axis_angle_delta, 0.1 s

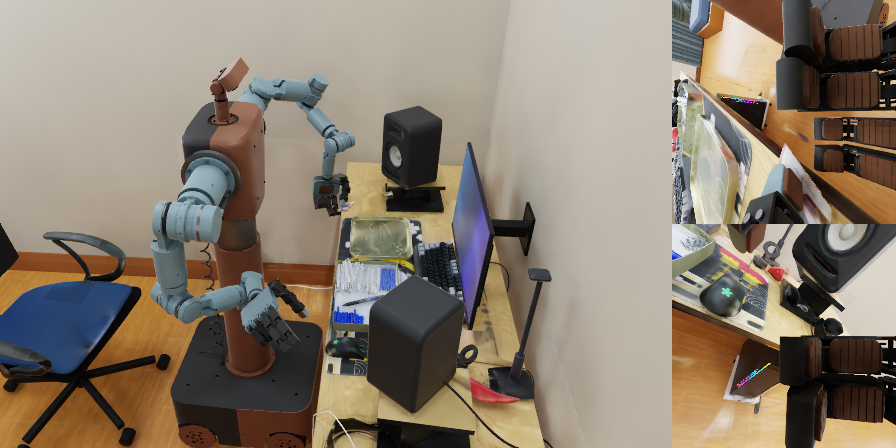R 270 -425 140, 76 1 -65, 0 100 0, 145, tips -79 -43 124, -126 -204 92, -101 -217 86, -14 -82 62, 5 -92 53. L 303 407 -16, 41 -85 -34, -46 13 -88, 23, tips -69 79 102, -71 111 106, -48 122 106, -12 82 60, 8 92 54. Camera 495 -1561 1272, -9 82 -56, 99 10 0

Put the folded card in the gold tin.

right rotation: 0.86 0.49 -0.16 0.1
left position: 0.1 -0.3 0.1; rotation: -0.58 -0.75 0.32 0.1; gripper: 1.1; thumb: 0.0 0.3 -0.3; index: 0.2 -0.6 -0.4; middle: 0.2 -0.7 -0.3
